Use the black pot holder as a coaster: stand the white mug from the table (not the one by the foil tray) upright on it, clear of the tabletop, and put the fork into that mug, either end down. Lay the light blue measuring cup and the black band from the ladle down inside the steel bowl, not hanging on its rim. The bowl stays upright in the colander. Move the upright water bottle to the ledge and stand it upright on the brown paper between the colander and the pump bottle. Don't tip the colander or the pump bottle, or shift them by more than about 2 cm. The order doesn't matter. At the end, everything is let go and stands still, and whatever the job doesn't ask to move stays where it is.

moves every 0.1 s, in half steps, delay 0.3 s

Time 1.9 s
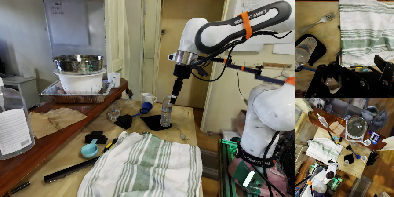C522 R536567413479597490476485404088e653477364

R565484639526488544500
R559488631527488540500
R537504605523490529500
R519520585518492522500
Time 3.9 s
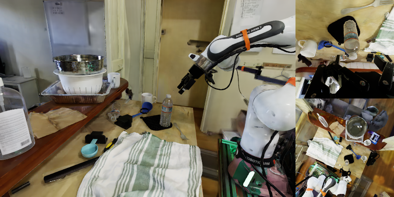C522 R549569456445583506489500401088e663483370

R489516502
R479530502
R467552504
R457568502
R453576501
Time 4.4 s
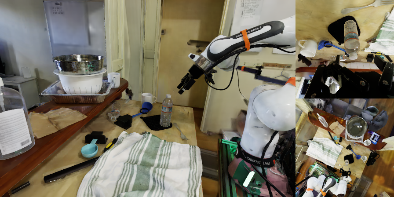C522 R549569456445583506489500401088e663483370

R451580501
R457572502
R463566501
R471552503
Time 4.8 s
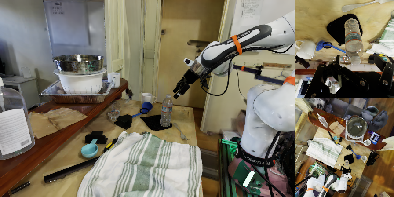C522 R542577457445583506489501401088e657479380

R475542505
R485524505
R491512504
R497504504
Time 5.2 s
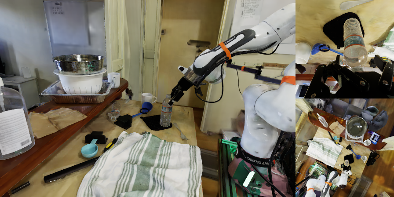C522 R537586457445583506490501401088e649476390

hold
R500498500497502504460
R500498500497502504460
R498498498499502504460
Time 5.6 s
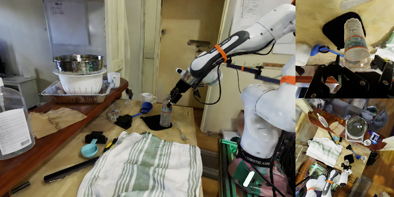C522 R535589458446584506490501401088e645475393

R498498498500502502460
R498498498500500502460
R499498496500500502460
R499498496500500502460
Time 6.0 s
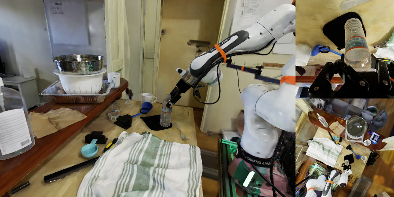C522 R535589458445583506489500401067e645475393

R499498496500500502460
R499498496
R499498496
R499498496
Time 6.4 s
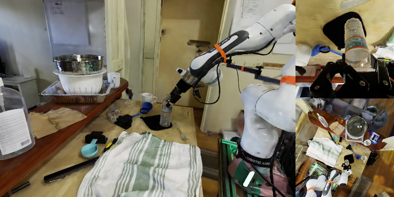C522 R535589458445583507489500401063e645475393

R499498496
R499498496
R499498496
R499498496
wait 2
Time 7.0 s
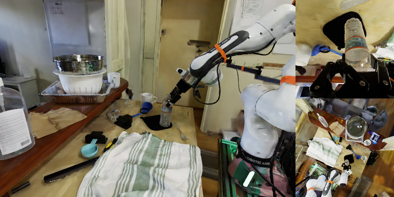C522 R535589458445583507488500401063e645475393

hold
hold
hold
hold
